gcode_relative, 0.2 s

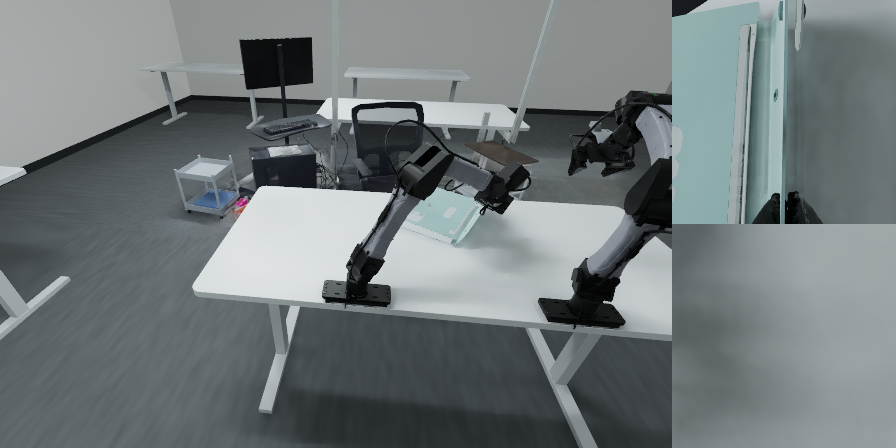R 277 -348 316, 48 2 -88, 3 -100 0, 94. L 348 -128 160, 79 -24 -56, -47 -83 -30, 3. Camera -690 295 715, 83 9 -55, 11 -99 0

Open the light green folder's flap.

T2 G91 G1 X-11.7 Y-29.1 Z-17.3 A5.6 B-2.5 C-2.5 S0.0
